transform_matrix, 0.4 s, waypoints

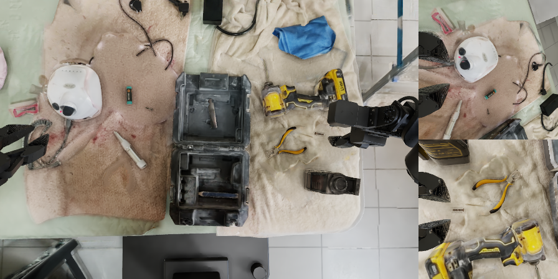R 370 -364 69, 3 15 -99, 98 -18 0, 28. L 361 337 177, 49 -28 -82, -48 -88 1, 32. Camera 292 -6 860, 8 -4 -100, -1 -100 4
right matrix: 0.180 0.983 0.028 0.370 0.972 -0.182 0.150 -0.364 0.152 0.000 -0.988 0.069; gripper: 0.028
left matrix: 0.724 -0.482 0.493 0.361 -0.394 -0.876 -0.278 0.337 0.566 0.007 -0.824 0.177; gripper: 0.032

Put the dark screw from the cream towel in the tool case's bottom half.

right matrix: 0.181 0.983 0.025 0.369 0.972 -0.182 0.148 -0.358 0.150 -0.002 -0.989 0.010
left matrix: 0.725 -0.482 0.493 0.361 -0.394 -0.876 -0.278 0.337 0.565 0.007 -0.825 0.178
